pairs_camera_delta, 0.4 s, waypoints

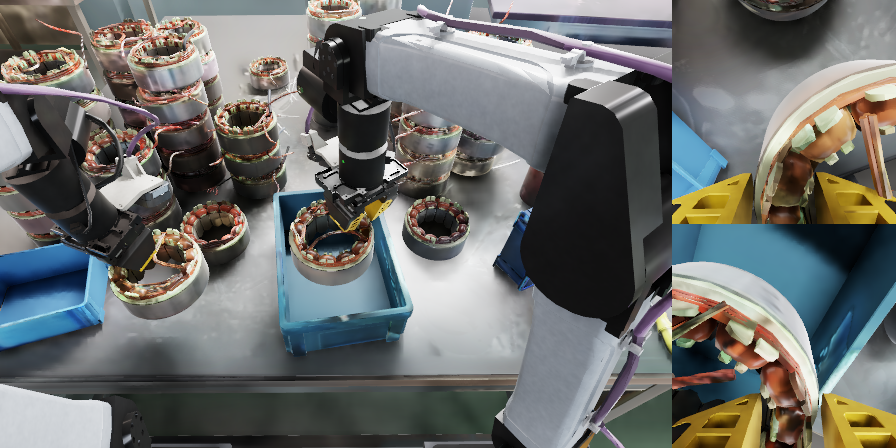R 34 -10 533, 2 64 77, 83 -44 35, 26. L -288 46 524, 7 56 82, 92 27 -27, 27. Camera 556, -1 -68 -74

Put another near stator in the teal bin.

R: position x=-14 y=+5 z=+0 rotation rx=-2.3 ry=-8.8 rz=-10.2 grip=-26 | L: position x=+0 y=+0 z=+0 grip=-27
